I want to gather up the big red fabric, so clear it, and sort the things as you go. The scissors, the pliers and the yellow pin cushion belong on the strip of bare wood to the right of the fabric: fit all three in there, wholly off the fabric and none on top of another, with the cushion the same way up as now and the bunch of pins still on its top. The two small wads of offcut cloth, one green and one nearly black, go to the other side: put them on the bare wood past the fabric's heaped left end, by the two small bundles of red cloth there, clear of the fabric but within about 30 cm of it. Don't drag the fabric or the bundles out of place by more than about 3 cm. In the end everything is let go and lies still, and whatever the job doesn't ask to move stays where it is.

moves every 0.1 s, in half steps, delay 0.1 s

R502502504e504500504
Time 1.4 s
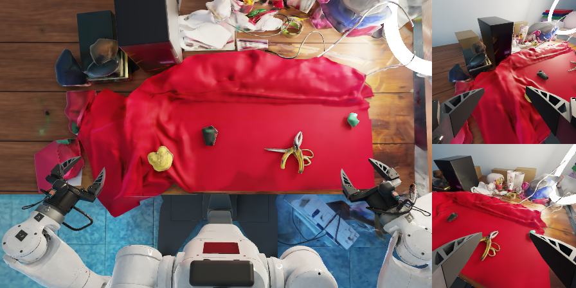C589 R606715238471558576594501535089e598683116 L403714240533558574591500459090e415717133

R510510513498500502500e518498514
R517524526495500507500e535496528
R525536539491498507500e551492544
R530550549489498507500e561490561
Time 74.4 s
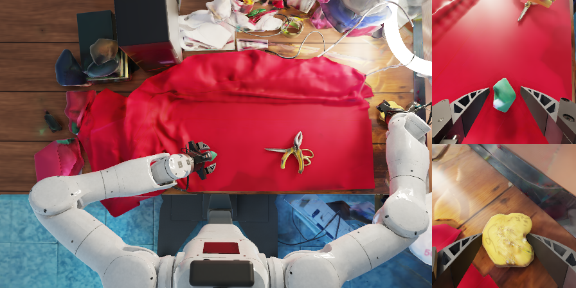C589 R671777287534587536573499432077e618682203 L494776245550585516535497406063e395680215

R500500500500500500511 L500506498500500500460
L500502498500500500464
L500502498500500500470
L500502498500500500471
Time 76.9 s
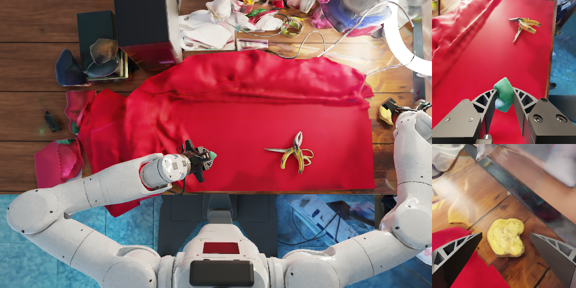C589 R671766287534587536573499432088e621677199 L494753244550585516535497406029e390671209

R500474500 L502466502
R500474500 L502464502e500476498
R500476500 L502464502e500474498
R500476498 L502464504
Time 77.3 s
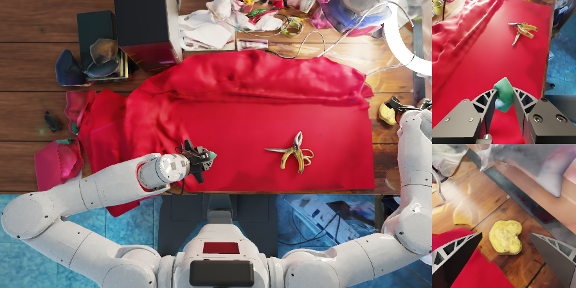C589 R671761287534587536573499432088e621676197 L494747244550585516535497406029e389668208

R502474498 L502466502
R502474500 L504464502
R500474500 L504464502
R500484500 L502478502
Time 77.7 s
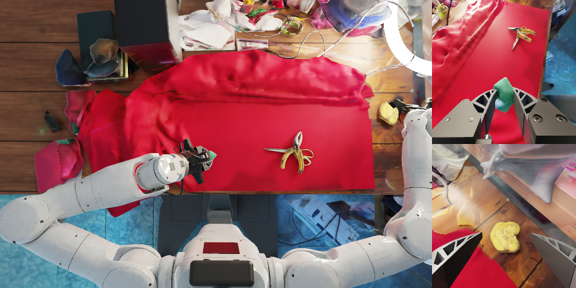C589 R671757287534587536573499432088e622675195 L494741244550585516535497406029e389665207

R500494500 L502490502e500486500
L502496500e502488502
L502494500
L502496500
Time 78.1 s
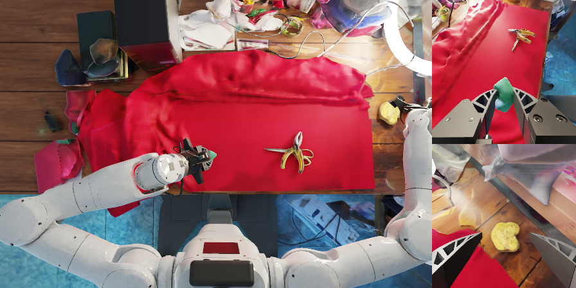C589 R671755287534587536573499432088e622674195 L494740245550585516535497406029e389664207

L502496498
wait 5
L497500508498496500490e500500500
L484502532498488500490e498502496
L460506569500478500490e493506489
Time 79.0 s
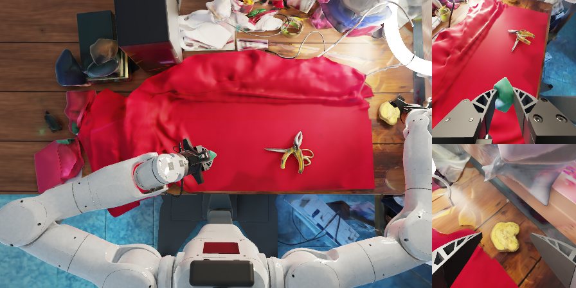C589 R671755287534587536573499432088e622674195 L493739246550585516536496407029e388664206

L433508600500468500490e490510481
L405510624500458500490e487512475
L375512635500448500490e485514472
L341516637498442500490e484514466
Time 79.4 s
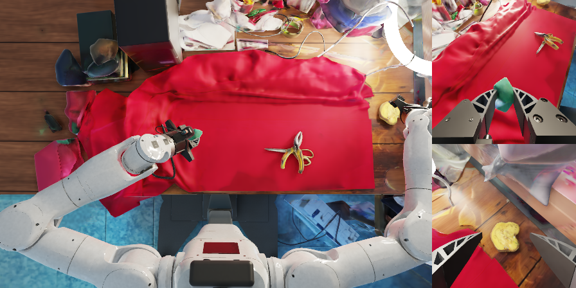C589 R671755287534587536573499432088e622674195 L478740267545585528558496419029e386665202

L304516633498436500490e484514462
L272516619498430500490e483514460
L243518594496428500490e485514455
L221518564496426500490e487512455
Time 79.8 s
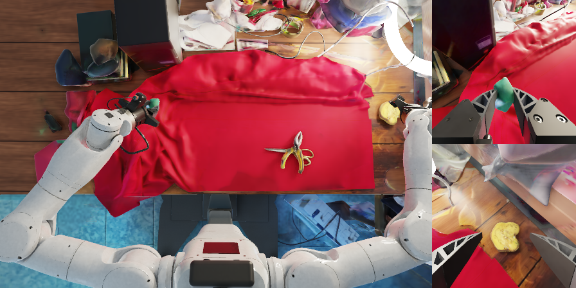C589 R671755287534587536573499432088e622674195 L438743292529585544588495453029e383668195

L209516529498426500490e487510453
L203512492498426502490e488508451
L209508459498430502490e491508453
L224504429498434502490e493506457
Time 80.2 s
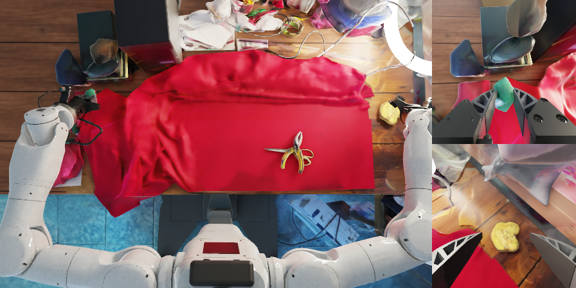C589 R671755287534587536573499432088e622674195 L380745297503585552600495502029e381670186

L250502406498438502490e495502458
L280498392500444502490e496502462
L319492392500452502490e496500466
L356492402500460502490e499500474
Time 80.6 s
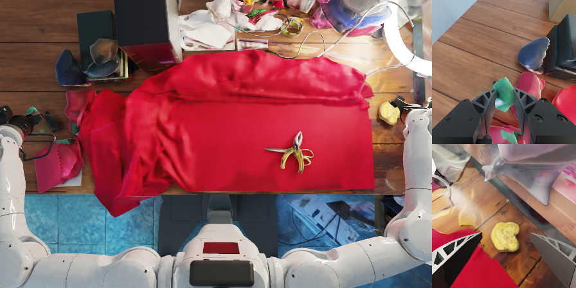C589 R671755287534587536573499432088e622674195 L332744279481585549591496542030e380670178

L397492423500470502490e500500482
L438496453498482502490e499500490
L475500479498494502490e500500496
L496500496
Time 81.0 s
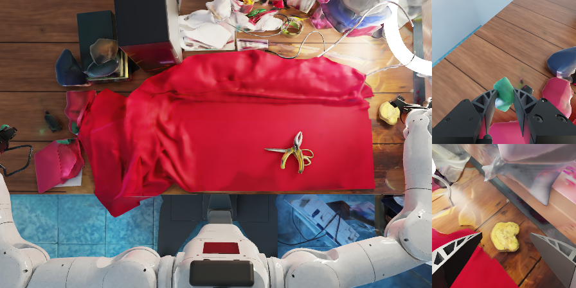C589 R671755287534587536573499432088e622674195 L314743266472585545582497558030e380670175

hold
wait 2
L498516502e501500508
L501556508500500498490e501506528
L505606509e504516552
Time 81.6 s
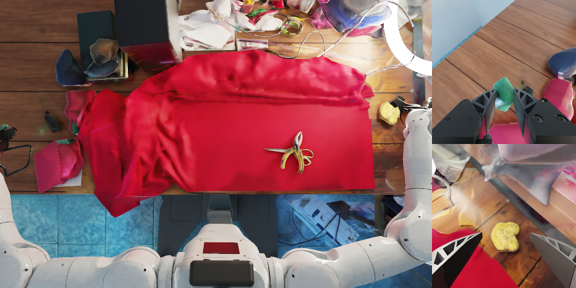C589 R671755287534587536573499432088e622674195 L314745267472584546582496558030e380671176

L502642500496498496490e510530567
L502654486494500499490e514544567
L501638472492500503490e514548553
L501596470492500503490e512536531
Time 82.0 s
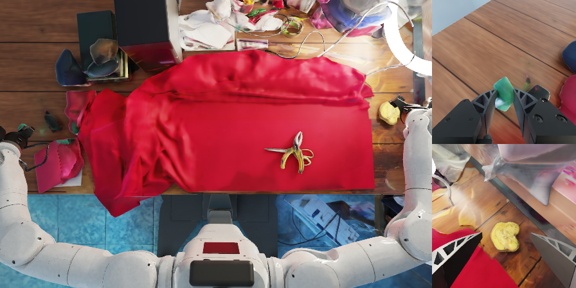C589 R671755287534587536573499432088e622674195 L314769269472584547581494558030e381676187

L500546482e506518513
L499514492
hold
hold
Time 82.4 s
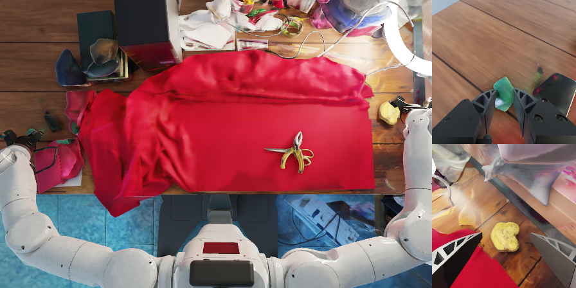C589 R671755287534587536573499432088e622674195 L314778266472585544581497558030e383680190

hold
R494502501e500500498
R478506502500496502500e502500496
R453512507500492504500e503498492
R430516508498488504500e503498490
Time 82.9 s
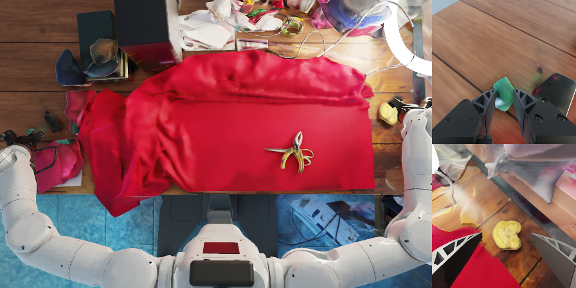C589 R668756288533587537575500433088e623674194 L314778266472585544581497558030e383680190

R408520504496484504500e505498487
R389522501497482506500e504498483
R372524492497482506500e506498481
R359524482497480508500e506498479
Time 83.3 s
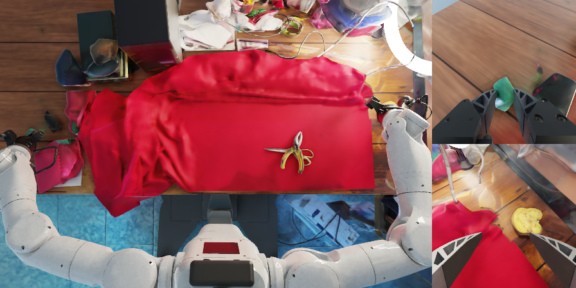C589 R649760288526589538581501442088e623674191 L314778266472585544581497558030e383680190

R350522471495478511500e505498477
R350518459495480511500e506500479
R349512451495480511500e506500479
R354508442493480511500e504500479
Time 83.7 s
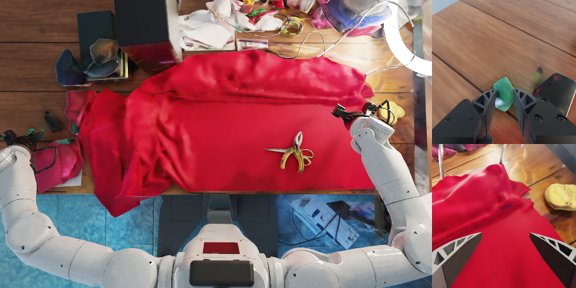C589 R619764282515591538589504454088e624673187 L314778266472585544581497558029e383680190

R364502439495480511500e504500481
R376498436495482509500e504500481
R394496438495486509500e502500486
R413496446495488509500e503500488
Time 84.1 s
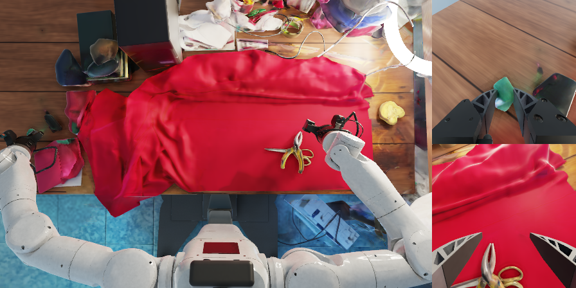C589 R593764270505593536593509465088e625673183 L314778266472585544581497558029e383680190

R439496457496492504500e501500492
R463496474e502500496
R485498490e500500498
R496500496
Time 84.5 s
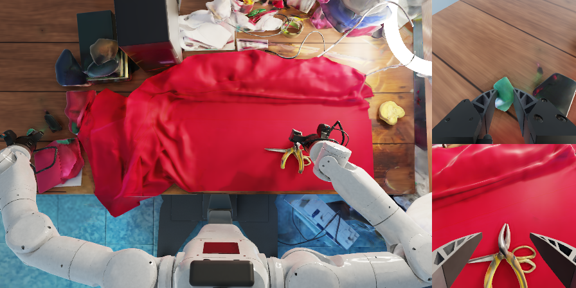C589 R582763262501594534595510470088e625673182 L314778266472585544581497558029e383680190

R500502498
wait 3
R496530500e498502514
R485582496e493510541
R484600486498496498500e489516548
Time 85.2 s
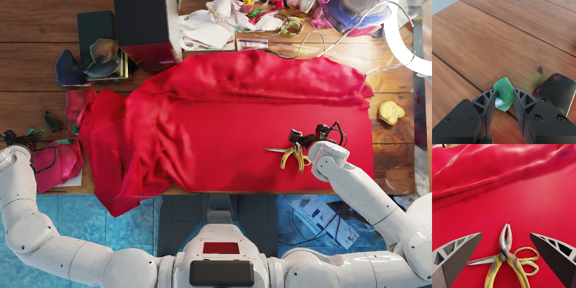C589 R581767263500593536594511469088e625674183 L314778266472585544581497558029e383680190

R490560483496496498500e493510527
R497516494
hold
hold
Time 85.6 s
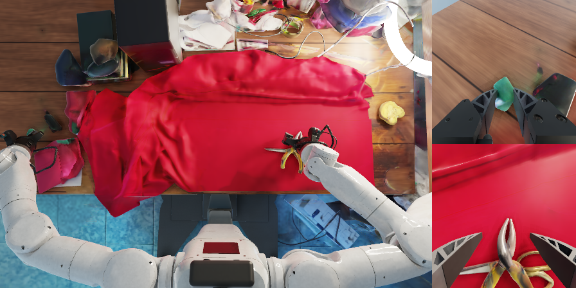C589 R579777261500594534595510471088e624675188 L314778266472585544581497558029e383680190

hold
R502500502500500498460 L500500500500500500530
R502500500500500498460 L500500500500500500530
R500500500500500500460 L500500500500500500525
R500500500500500500460 L500500500500500500506
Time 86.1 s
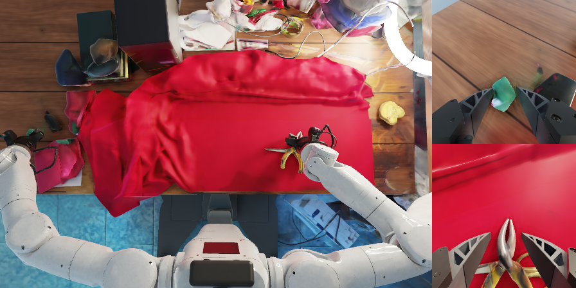C589 R580777261501594534595510470051e624675188 L314778266472585544581497558056e383680190

R500500500500500500460
R500500500500500500468
R500500500500500500468
R500500500500500500468
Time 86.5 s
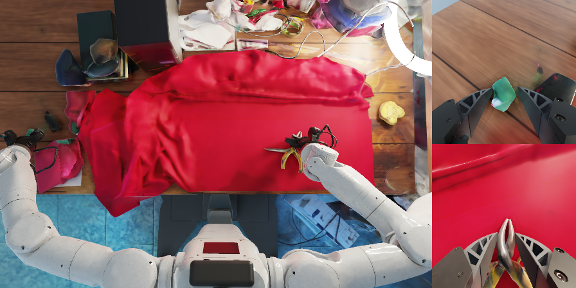C589 R580777261501594534595510471032e624675188 L314778266472585544581497558059e383680190

L500488500
L500476500
L498466504
L498466504
L498466504
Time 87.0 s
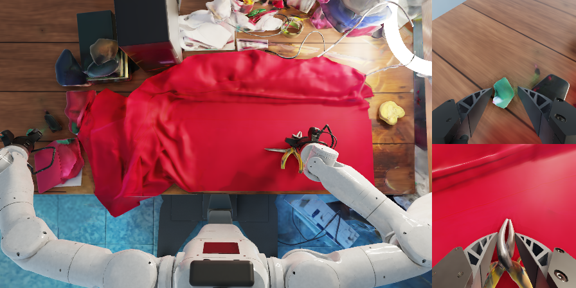C589 R580777261501594534595510471032e624675188 L314774265472585544581497558059e382678188

L498466502
R502492500 L498466504
R504482502 L498466504
R504476502 L498464504
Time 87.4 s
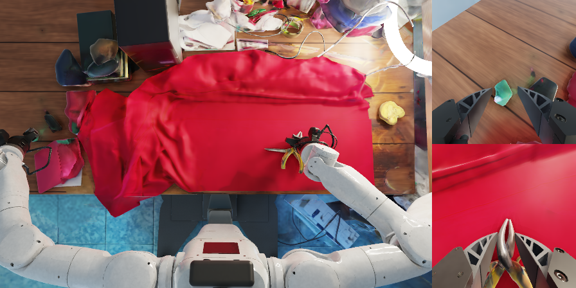C589 R580776261501594534595510470032e624675188 L314768265472585544581497558059e381675184

R502474504 L498464504
R502474504 L496466504
R502474504 L498466502
R502474504 L498466502
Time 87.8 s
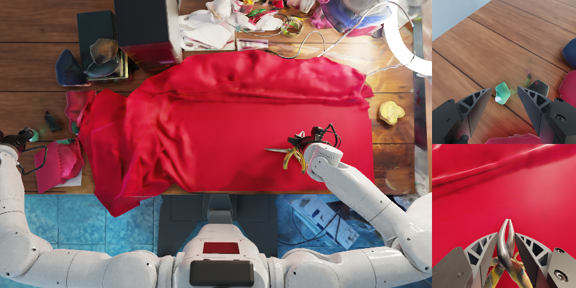C589 R581771261501594534595510470032e625674185 L314762265472585544581496558059e380673181

R502476504 L498466504
R502476504 L496466504
R502474502 L496466502
R502482502 L498478502
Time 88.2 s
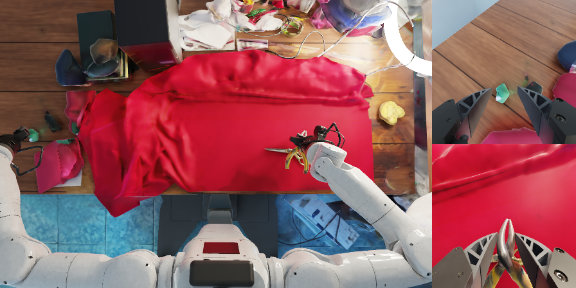C589 R582767261501594534595510470032e625674183 L314756265472585544581496558059e380672179

R500492502 L498490502
hold
L498496502
hold
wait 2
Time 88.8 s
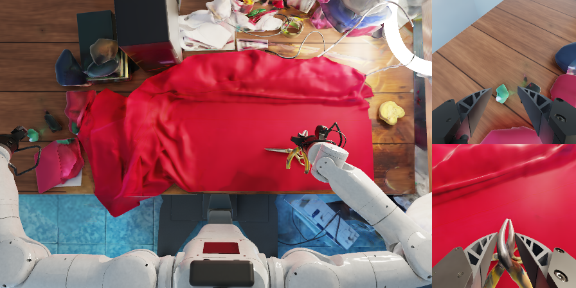C589 R582766261501594534595510470032e625674182 L314754266472585544581496558059e380671178

hold
hold
R505500506e500500500
R516500516506500499490e500500496
R534500532512500501490e501500492
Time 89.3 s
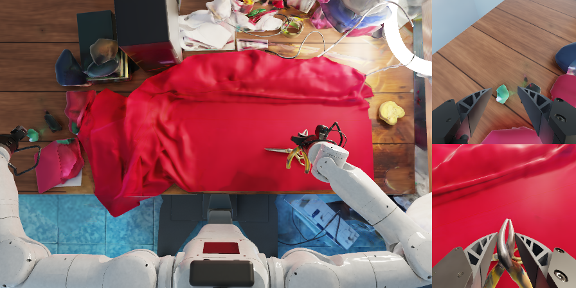C589 R582765263501594535595510471032e625674182 L314754266472585544581497558059e380671178

R553500544514502500490e503500488
R572498552518502498490e502500486
R589494556522502496490e502500482
R606494550519500494490e501500478
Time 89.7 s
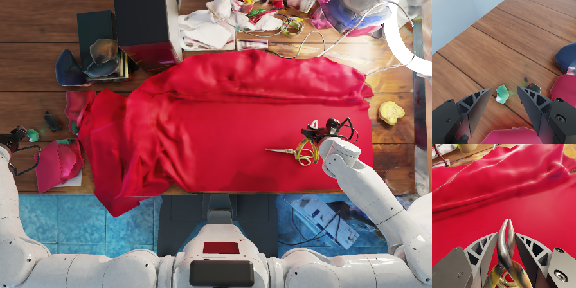C589 R593764272501588547595514473032e626674179 L314754266472585544581497558059e380671178

R620494543519498492490e501500476
R630494529517496490490e501500472
R638496510513494488490e501498470
R644498492509494487490e501498470
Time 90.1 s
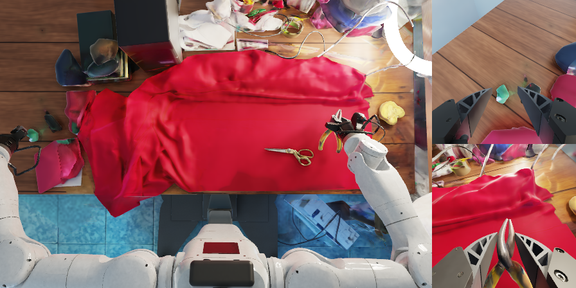C589 R616762281503581559597511480032e626674174 L314754266472585544581497558059e380671178

R644500471504494485490e501498470
R642504454498492486490e499498470
R636508436492492487490e499498472
R630510421489494489490e499498472
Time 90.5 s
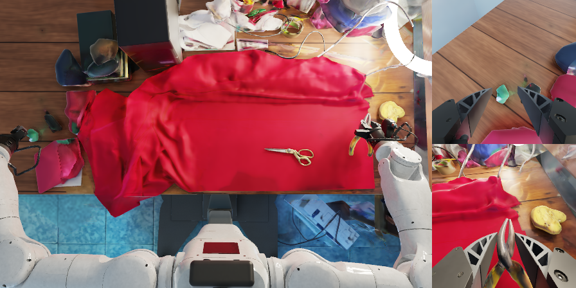C589 R643762275506579560599503488032e626673168 L314754266472585544581497558059e380671178

R618512408485496492490e497498472
R607512401483498492490e497496474
R592510403483500494490e498496478
R574506409484502498490e498498480
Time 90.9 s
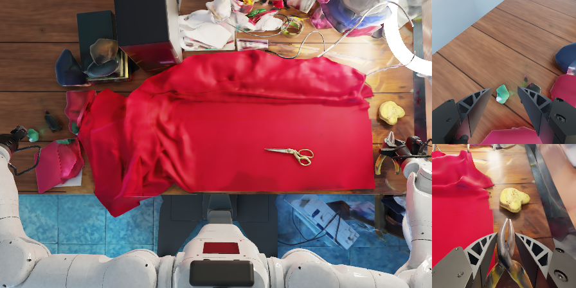C589 R665764257508585552600496492032e626673163 L314754266472585544581497558059e380671178

R559504421486502500490e498498484
R544502441490502499490e499498490
R526502463494500499490e499498494
R510502485e500500498
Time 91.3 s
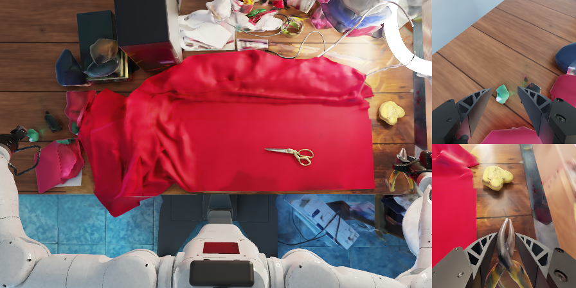C589 R675765243509589544600494492032e625672160 L314754266472585544581497558059e380671178

R504500498
hold
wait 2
R498528500e502502518
R498576500e505506548
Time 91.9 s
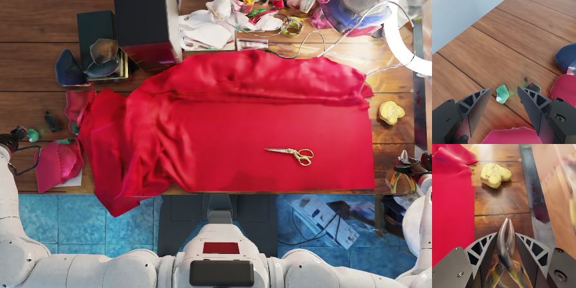C589 R676766242509589544600494492032e625672161 L314754266472585544581497558059e380671178

R501590494e507508558
R503552488e502506534
R503516492
hold
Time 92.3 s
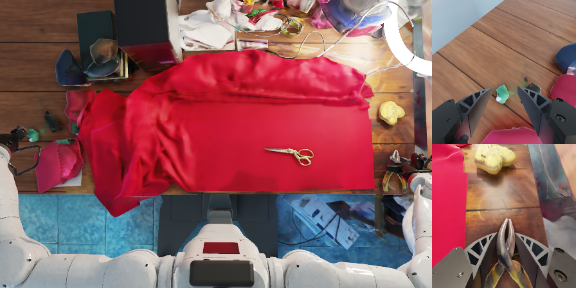C589 R676778242508589544600494493032e626673168 L314754266472585544581497558059e380671178

hold
hold
R502500500500502500514
R500500500500502500514
R500500500500500500513
